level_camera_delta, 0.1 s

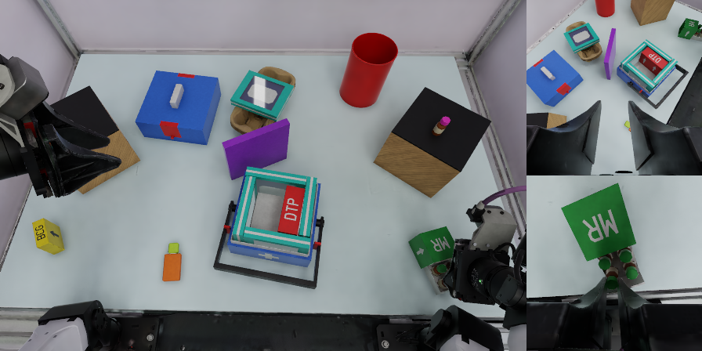R 347 641 106, 4 88 47, 100 0 -9, 14. L -218 373 230, 76 38 52, 57 0 -82, 36. Camera 707, -1 89 45, 100 1 0

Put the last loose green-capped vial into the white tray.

R500500500500500500512 L500500500500500500501
